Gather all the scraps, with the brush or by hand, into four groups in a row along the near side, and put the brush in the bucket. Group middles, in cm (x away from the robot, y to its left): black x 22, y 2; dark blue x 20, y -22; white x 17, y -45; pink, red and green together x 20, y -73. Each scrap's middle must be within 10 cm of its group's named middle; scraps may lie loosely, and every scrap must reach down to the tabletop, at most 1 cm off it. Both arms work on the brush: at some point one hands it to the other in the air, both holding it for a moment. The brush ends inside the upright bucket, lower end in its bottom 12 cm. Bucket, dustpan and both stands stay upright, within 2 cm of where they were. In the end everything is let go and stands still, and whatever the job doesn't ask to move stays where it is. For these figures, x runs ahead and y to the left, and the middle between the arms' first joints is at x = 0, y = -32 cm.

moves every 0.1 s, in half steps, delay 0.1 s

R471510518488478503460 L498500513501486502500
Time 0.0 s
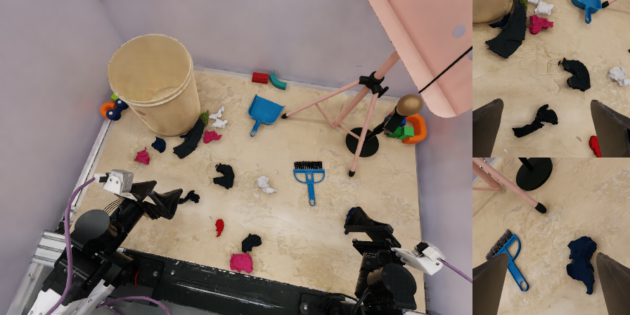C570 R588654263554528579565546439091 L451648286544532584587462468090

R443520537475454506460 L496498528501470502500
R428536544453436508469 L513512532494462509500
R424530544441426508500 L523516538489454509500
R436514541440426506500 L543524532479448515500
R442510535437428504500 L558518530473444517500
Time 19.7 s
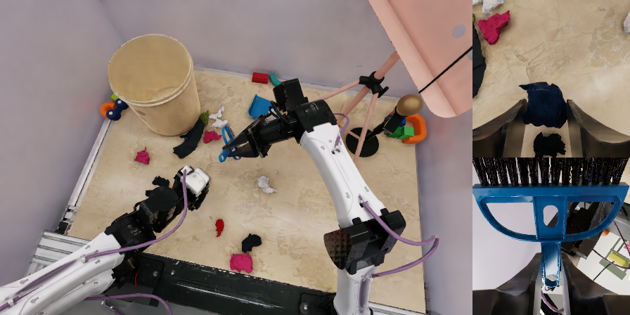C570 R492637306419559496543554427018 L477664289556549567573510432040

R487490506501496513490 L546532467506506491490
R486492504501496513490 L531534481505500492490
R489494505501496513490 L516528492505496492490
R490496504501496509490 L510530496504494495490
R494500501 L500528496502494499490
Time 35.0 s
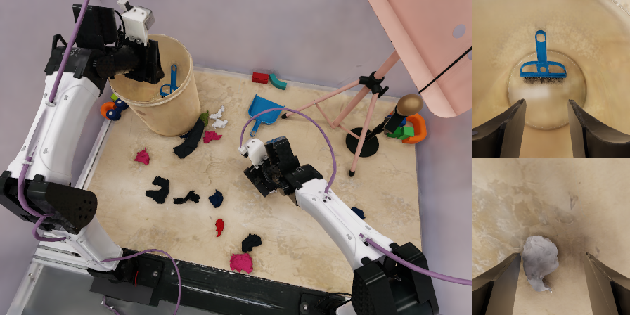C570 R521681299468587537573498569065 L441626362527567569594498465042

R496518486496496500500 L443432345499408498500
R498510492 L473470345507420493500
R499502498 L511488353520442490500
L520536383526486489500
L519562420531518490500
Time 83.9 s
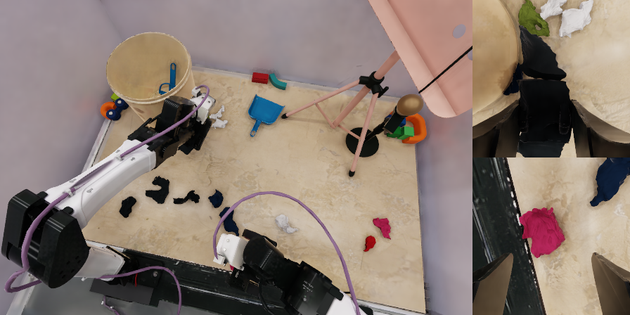C570 R504667238444581516540509591081 L465665332526577558583512446048

R505510485495492503500 L442502404488600503490
R505510485495494503500 L431498395489600502490
R503504489497496502500 L424492387490600499490
R500498496 L410490377493592497490
R497496499 L404490369494586494490
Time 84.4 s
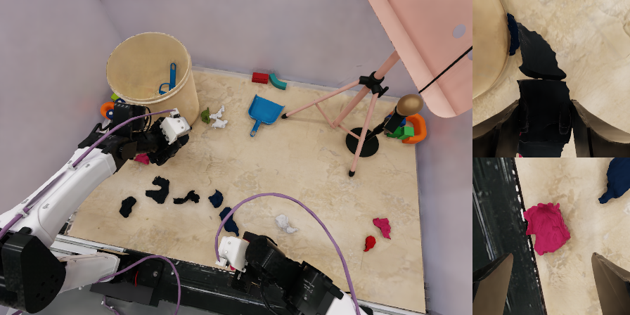C570 R505669236443581512537512592081 L444666318543583536549512414048

L399490374496568493490
L402488386499556491490
L412498406503538489490
L421508424504526488490
L446528442503516486490
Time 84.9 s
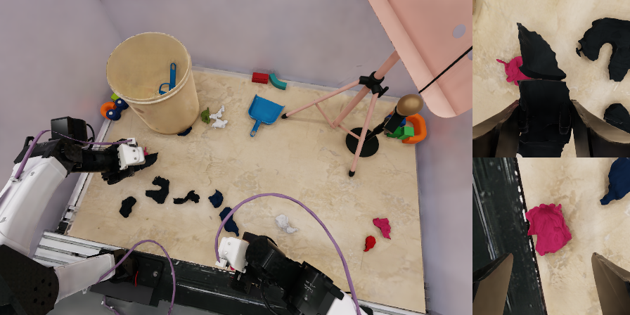C570 R504669236443581512536512592081 L416666301547585524526512404048

L465540458503510486490
L493550469501508483490
L505552478497506480490
L516536488499506479490
L521522492500504481490
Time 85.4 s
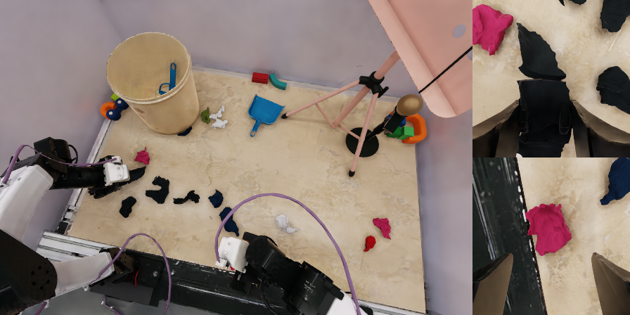C570 R504669236443581512536512592081 L405676294547586521525511404048

L525508494501502483490
L527500495501502483490
L527494498501502483490
L526494496500502481490
L527494495500502481490
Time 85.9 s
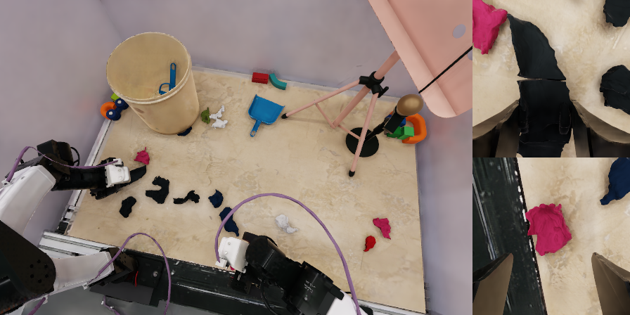C570 R504669236442581512536512592081 L405678294547586522524511404048

L527494495500502481490
L525492494500500484490
L522494494499500487490
L515494493498500489490
L509498495499500494490
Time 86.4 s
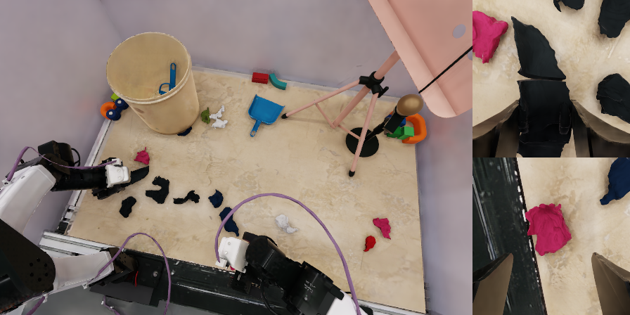C570 R504669236443581512536512592081 L407678294552582522524510403047

L503498498
hold
hold
hold
hold
R475514513505504509500 L498500501499500503518
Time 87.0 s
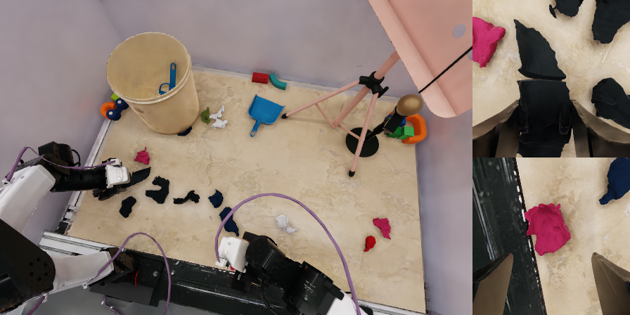C570 R505669236443581512536512592081 L408677293555581521524509403047

R449530524509508515500 L499498498498500501518
R456560515506506510500 L508482490495498499517
R476592496497502499500 L516468481492496498500
R501586483493500493500 L535444476485490507500
R509568480495500491500 L550422479485484518500
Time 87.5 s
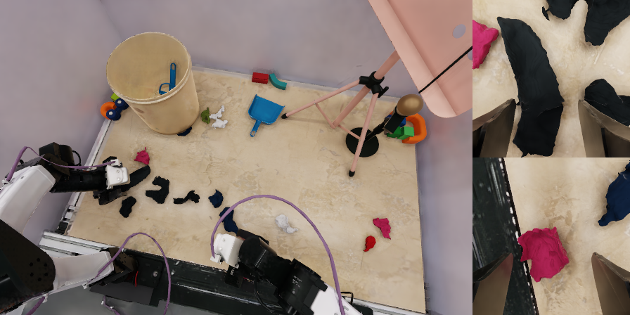C570 R500676238440579515539511592081 L410676291556581519525505403064

R508540486 L580428481482486537500
R504526488 L596448481481488549500
R506522491 L609476478480492555500
R508522490497498495500 L609492483483494557500
R510524489496498493500 L618500489491502555500
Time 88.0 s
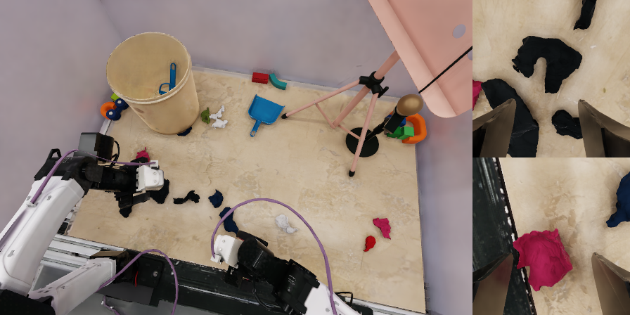C570 R499680238441579516539511591081 L433667284540591504515498401064

R511524487494498494500 L629502501499508548500
R510522489497498495500 L610508508503508536500
R508514490 L586510513507506524500
R501506495 L541500522513498513500
L518492529516494507500
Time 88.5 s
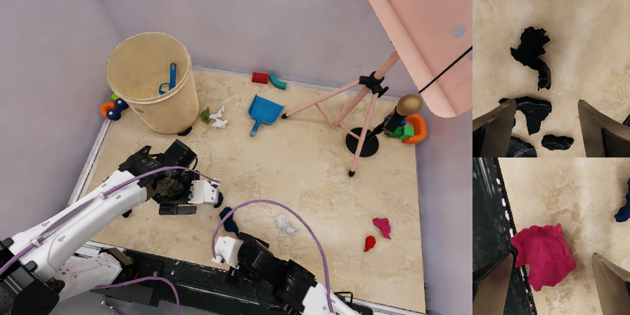C570 R501683236443581514539512591081 L456670278517598490498490401064

L508488533516492504500
L508486533517494501500
L510486531516496500500
L509488530514496501500
L508488525513496499500
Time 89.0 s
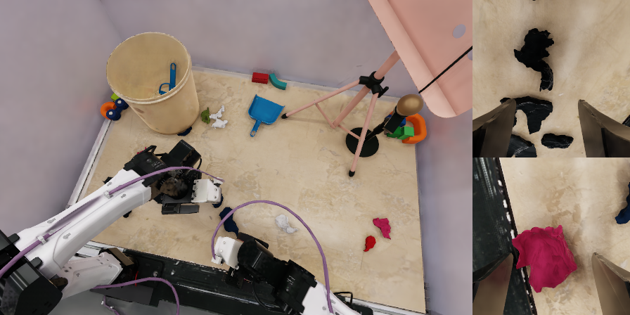C570 R500682236442580514538512592081 L456670279515599492500492400064

L506492517509498499500
L502498508
L500498504
hold
hold
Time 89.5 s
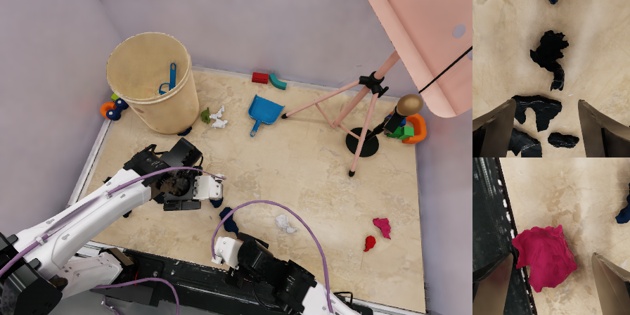C570 R500682236442580514538512592081 L457669282515599497502497400064

hold
hold
R500500500499500498460 L524524509504502495500
R500500500499500498460 L549546522511502491500
R500500500499500498460 L546572514506502494500
R500498500500500500460 L528592497498502501500
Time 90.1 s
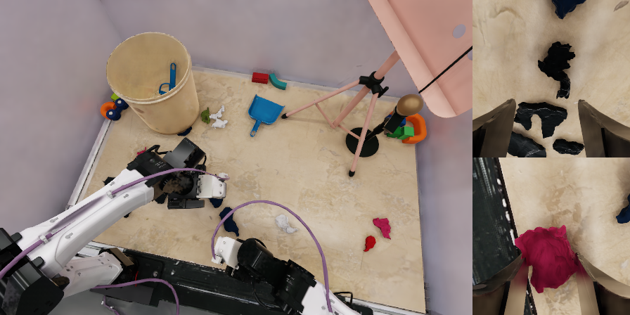C570 R501683236443581514539512592046 L461671284518598500500500400064

R500496500500500500460 L498584482493500507500
R500496500500500500460 L486564478491500508500
R519488493494500494490 L487538482494498506500
R538480486490500487490 L489526486
R564450486489510486490 L488522484496498505500
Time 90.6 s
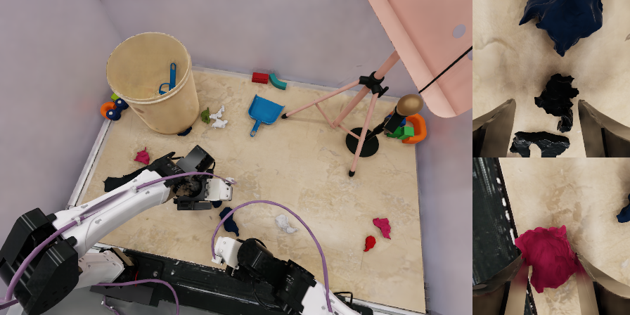C570 R502683235444582513539512591046 L464681284517599499499499400064

R583422489489516486490 L484522482494500506500
R610412503494542494490 L484522482494500506500
R635418509498564497490 L483522480494500506500
R659454499497578495490 L487518482494500506500
R671490484493582493490 L492510491
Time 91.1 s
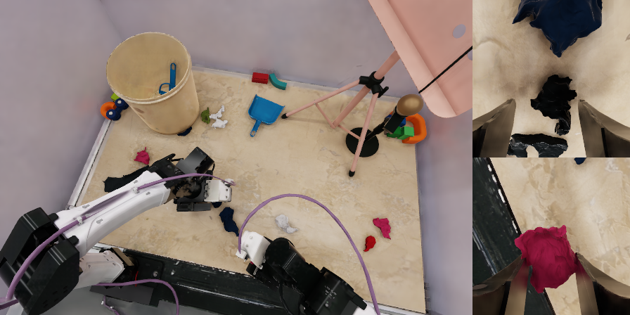C570 R518668238448582525557512581046 L462683282516599498500498400064

R672520475488584491490 L498504497
R665526474487588494490
R642516483492580498490
R625510487496570500490
R610508492497558502490
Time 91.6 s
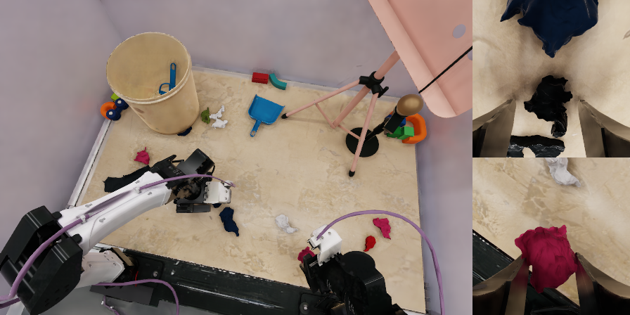C570 R549665239471580553593511535046 L462684282514599497500497400064

R598506496501550502490
R594506496502548503490
R594506496502550503490
R610502500504556502490
R624498506505562501490
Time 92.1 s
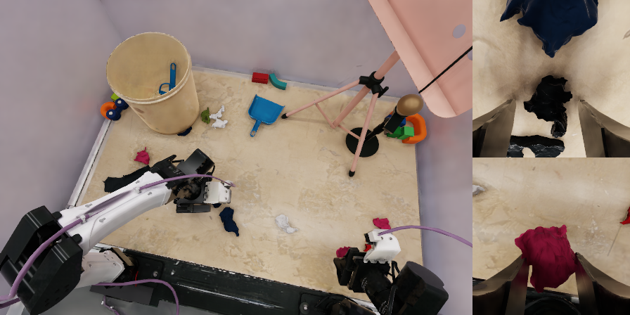C570 R574666239501579561599509486045 L462684282514599497500497400064

R639492513510562496490
R653482524515560491490
R656486529518554487490
R657492531518552484490
R628510529517538482490
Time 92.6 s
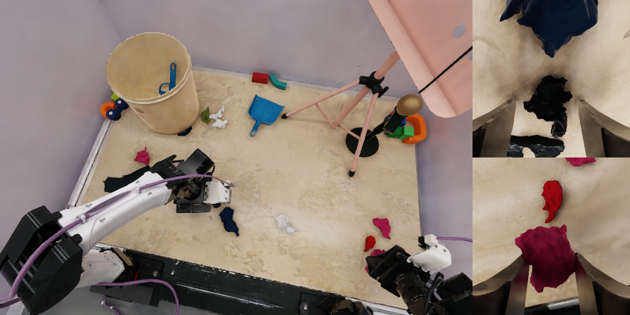C570 R601671237525582551580512442045 L462684282514599497500497400064

R602524525515526482490
R563538518509514488490
R535550507504510495490
R517544501503506501490
R508534498501506502490
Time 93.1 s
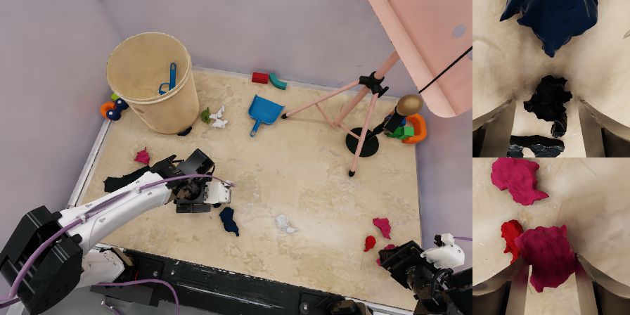C570 R610679239531581550575512435045 L462684282514599497500497400064

R509516499
R510506501
R508502502
R507502500
R504502500
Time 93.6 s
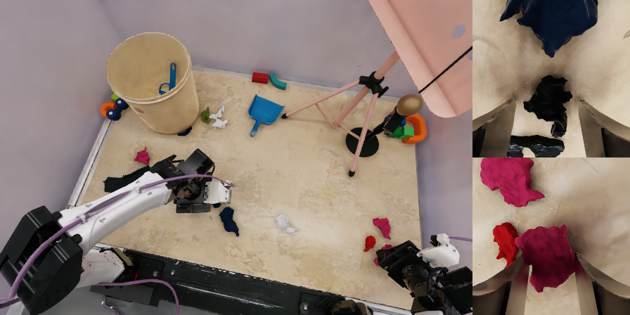C570 R611681239531581549574512434045 L462684282514599497500497400064

R504502500
R503502498
R503502498
hold
hold
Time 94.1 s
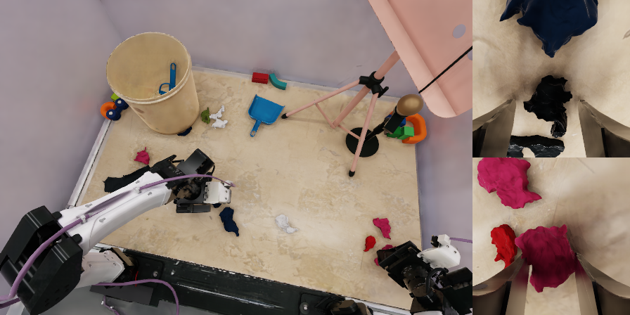C570 R611682239532581549573512433045 L462684282514599497500497400064

hold
hold
R497500499501498502530 L500500500500500500460
R496500500499500503530 L500500500500500500460
R484488493497500507528 L500500500500500500460
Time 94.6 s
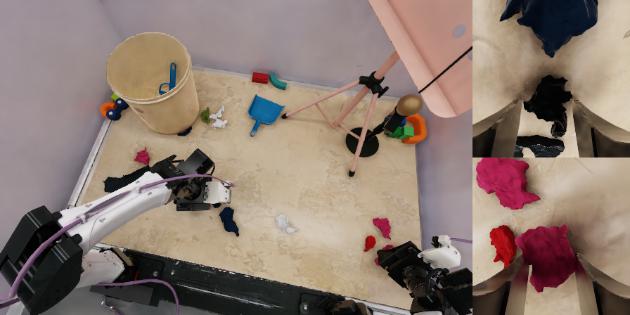C570 R611682239533581549573512432058 L462684282514599497500497400041

R470478490494500513500 L500500500500500500472
R472438508497504507500 L500500500500500500472
R482398532502506496500 L500500500500500500472
R464394567506500487500 L490480487495500503490
R436418584506498487500 L478460476489500509490
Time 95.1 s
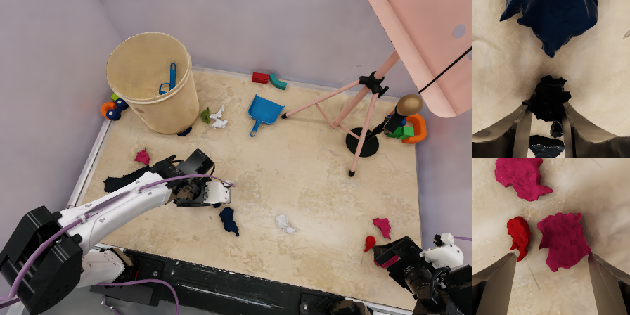C570 R608674241532581549573513433074 L462684282514599497500497400029

R403452599510486489500 L471416476491486508490
R396466610512482488500 L470378486496472505490
R397466619519474486500 L439378493505452497490
R397462631523468484500 L402400490509436495490
R393458636527466486500 L362448477505426497490
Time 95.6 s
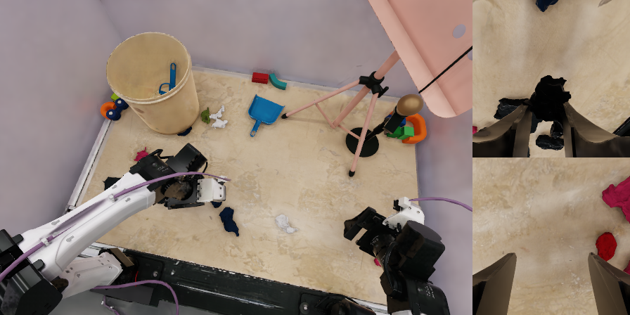C570 R582668263520576562590511457074 L454667279515599500517497401029

R387454642530462488500 L349486464501426502490
R386448647533460489500 L370524472501438502490
R386444647536458490500 L395540489504448500490
R382444647536454490500 L433560506508462498490
R376448642534450491500 L459574521512472497490
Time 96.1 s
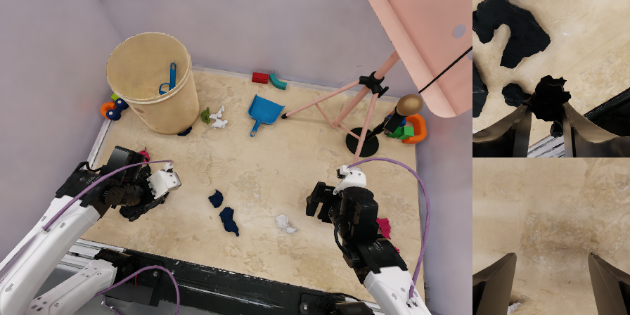C570 R560669282504572569598509485074 L431668273514599505555497417029

R371452638533446492500 L482574520511486498490
R365452636532444495500 L493566519509494499490
R362456631531442497500 L497548518506498499490
R357458627531442500500 L497536511503498501490
R357460623529442501500 L497520514
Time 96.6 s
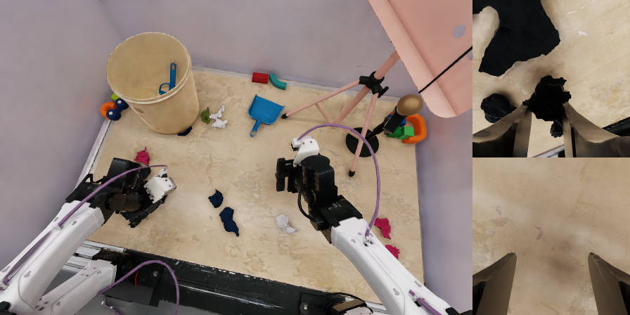C570 R537669304484566574598506517074 L427681271513599505562496421029

R356462621527442502500 L498510515
R355460619525444503500 L498506515
R354460618525446506500 L498506513
R355466612520448506500 L497506511
R358476605515450505500 L498504508
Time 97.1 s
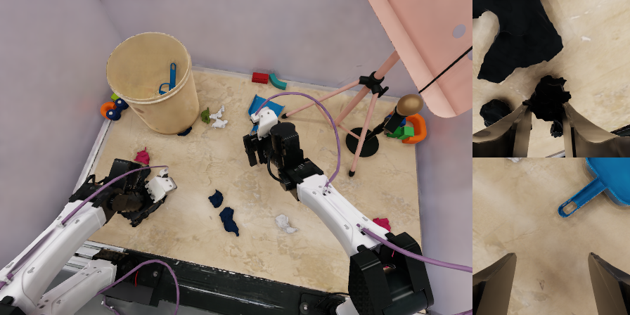C570 R512668327460557571589505546074 L427682271513599506562497421029

R367488598512456504500 L497502507
R372500590508462502500 L499500505
R394500572508470502500
R412496559511478503500
R446490526507484500500
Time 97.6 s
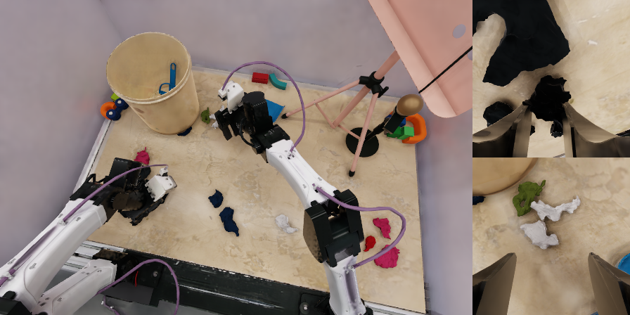C570 R489669350444550566577503563074 L426683272513599507562498422029

R467482508504490500500
R482478497504492500500
R482476497504492500500
R483474499505492501500
R483474499505492501500
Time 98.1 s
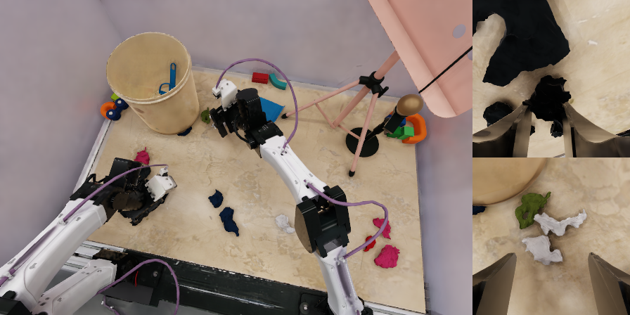C570 R486671352442550564575503566074 L426683272513599507562498422029

R483476499505494501500
R487486498503496501500
R491494496
hold
hold
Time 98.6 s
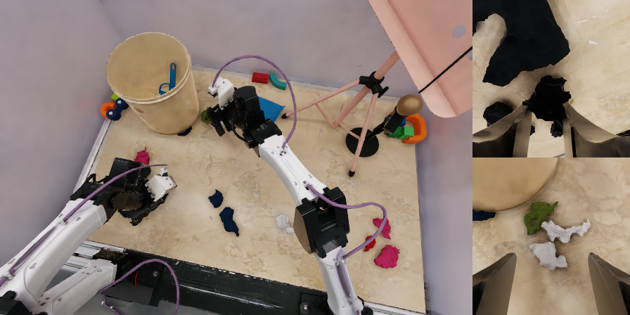C570 R483668352440548564573502568074 L426683272513599507562497422029

R504502502
R504502502
R504502502
R504502502
R504502502
R502502503
R502502503
hold
R498520508504502502500 L501498497500500500523
R494540513508502505500 L501496497497500499523
R491564512507502503500 L497478480491502501521
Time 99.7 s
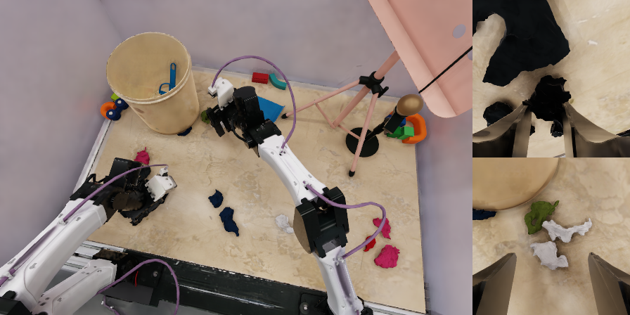C570 R483668352439547564573502568074 L426683272513599507562497422049

R494590506500502500500 L492460465485502502500
R497588499 L487420459485504502500
R498570497496502498500 L480388456488506500500
R498538497 L479388478501504497500
R497514499 L480406491508502498500
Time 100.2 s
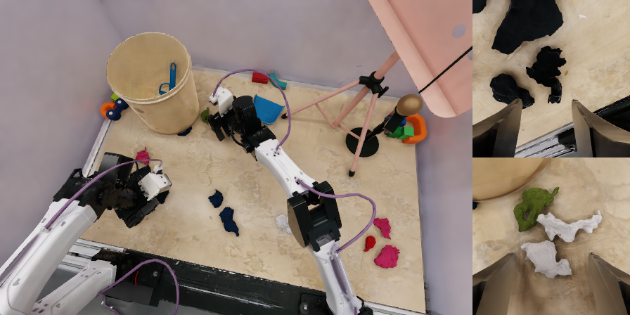C570 R483681353440548563573502568074 L425670271512599505563496422051

R497506499 L489452486
R498508497 L496482482496504498500
R500510496 L501498483493504497500
R499508494 L503500489
L503498493
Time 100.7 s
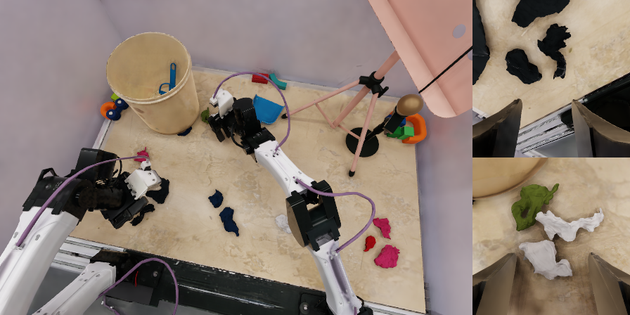C570 R483683353440548564573502568074 L422662270512599507564498423051

R497494499 L504498495
R498494501 L505498497
R503494501 L504498500
R503494501
R503494501
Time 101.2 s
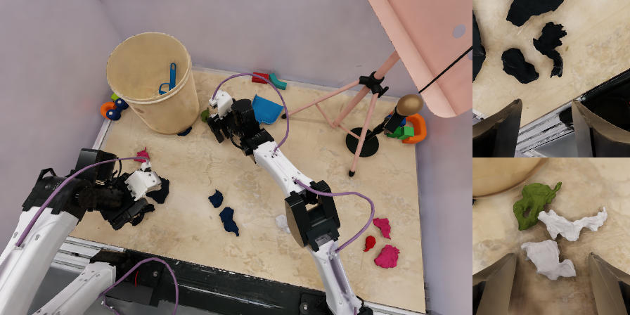C570 R482683353440548564574501568074 L422662269513599506562497422051

R501494502
R501494502
R501494502
R501494502
R501494502500500500460
R501494502500500500460
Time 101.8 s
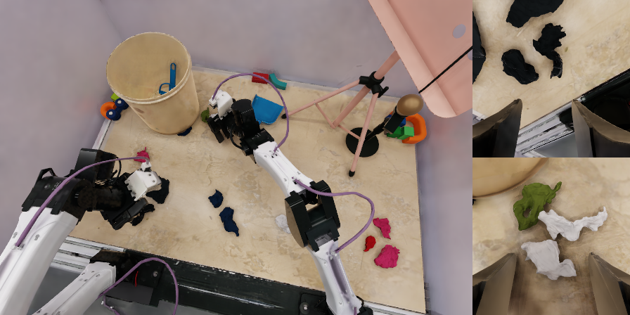C570 R482683352440548564574502568068 L423662270513599506562496422051

R501494502500500500460
R501494502500500500460
R501494502500500500460
R501494502500500500460
R501494502500500500460
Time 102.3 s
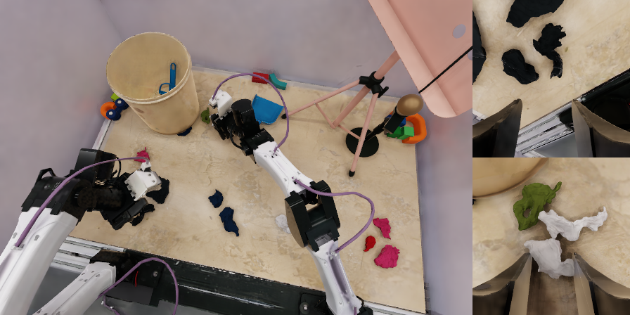C570 R482683352440548564574502568041 L423662270513599506562497422051

R500494500
R500494500
R500494500
R500494500
R500496500
R500496500
R500494500
R498496501
R500496500
R501496502
R500496500
R498496501
R498496501
R503478493 L505500539514486489529
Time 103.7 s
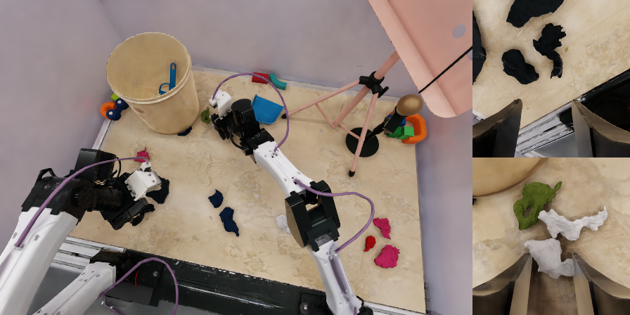C570 R482683352440548564574502568041 L423662270513599506562497422051

R506460487499500498490 L509498579526472477529
R515426460 L504496617541448468520
R525400438 L500494638550430463500
R540408401503500501490 L497492638554424462500
R546422380508500502490 L498494630556422461500
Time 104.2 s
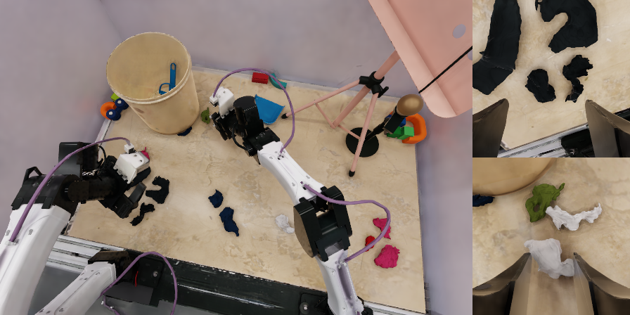C570 R485672346440549564574502568041 L421660283520594528580501440079

R552470355503500498490 L496502613555426467500
R551502349501500497490 L491502600553428472500
R550522345497500495490 L487494597556432480500
R553530341494500494490 L477490596557432486500
R555524344496502493490 L476492592556434492500
